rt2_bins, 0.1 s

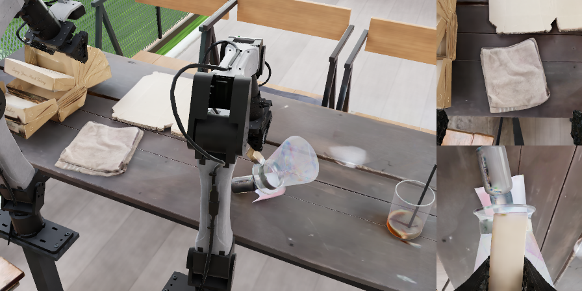R 336 -188 161, 12 -20 -97, 99 5 11, 22. L 280 278 312, 48 1 -88, 0 -100 -1, 94. Camera -534 -495 877, 71 33 -62, 43 -90 0

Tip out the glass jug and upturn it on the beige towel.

0 128 126 129 127 128 128 255 128 128 128 128 128 128 0
